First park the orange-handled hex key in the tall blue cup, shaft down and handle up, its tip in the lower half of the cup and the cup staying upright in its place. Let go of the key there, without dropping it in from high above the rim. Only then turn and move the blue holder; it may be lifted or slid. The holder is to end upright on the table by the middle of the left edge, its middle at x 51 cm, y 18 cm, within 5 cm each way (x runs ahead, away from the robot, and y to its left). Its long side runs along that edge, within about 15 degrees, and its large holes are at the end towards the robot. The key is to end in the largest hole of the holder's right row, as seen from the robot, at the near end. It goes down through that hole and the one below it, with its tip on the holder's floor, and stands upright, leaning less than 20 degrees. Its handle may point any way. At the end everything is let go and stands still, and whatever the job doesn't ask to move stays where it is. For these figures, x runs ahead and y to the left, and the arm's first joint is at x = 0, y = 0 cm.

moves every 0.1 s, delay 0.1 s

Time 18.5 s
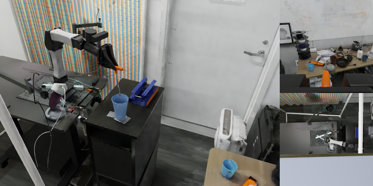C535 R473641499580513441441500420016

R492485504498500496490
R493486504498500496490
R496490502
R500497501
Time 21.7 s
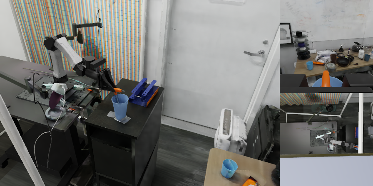C535 R471675501580499441441501420016

R501504499497501497490
R501505498497501498490
R501505499497501498490
R500502499497501498490
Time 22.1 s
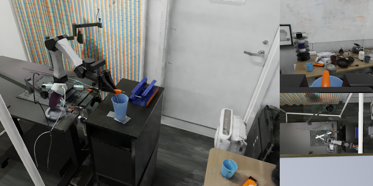C535 R471678500580497441441501420016

R500500499498501498490
hold
R500500499499501499526
R500500499499501500526
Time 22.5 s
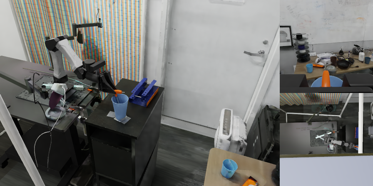C535 R471678500580496441441501420016

R500500499499501500524
hold
R499503500
R500503500
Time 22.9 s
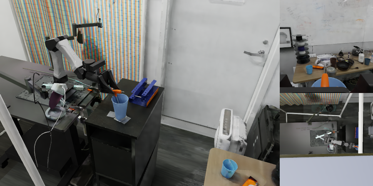C535 R471677500580494440440501420041

R500503500
R500502501
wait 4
R488500509500500500505
R476499518500500500505
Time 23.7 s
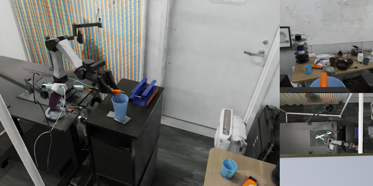C535 R471678500580495440440500420042

R470495523
R472482527496496499500
R476478530494493499500
R485487533493486504500
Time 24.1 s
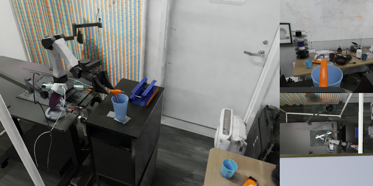C535 R461679507580496440440499420046

R494497533492481509500
R502504533491477512500
R504508535491475514500
R503509536491474514500
